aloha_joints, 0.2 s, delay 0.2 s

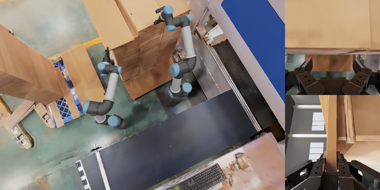R joints -162 -79 86 -7 86 -90, -682 -187 429, -87 49 0, 0 0 -100, 18. L joints -248 -73 45 -82 -86 -10, -667 385 553, -34 -2 -94, -6 100 0, 85. Camera 196 -194 1941, -18 8 -98, 42 91 0
[-4.334, -1.267, 0.779, -1.429, -1.504, -0.179, 1.00, -2.819, -1.379, 1.506, -0.125, 1.500, -1.570, 0.21]

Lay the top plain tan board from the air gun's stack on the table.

[-4.334, -1.267, 0.779, -1.429, -1.504, -0.179, 1.00, -2.873, -1.445, 1.578, -0.131, 1.429, -1.570, 0.01]
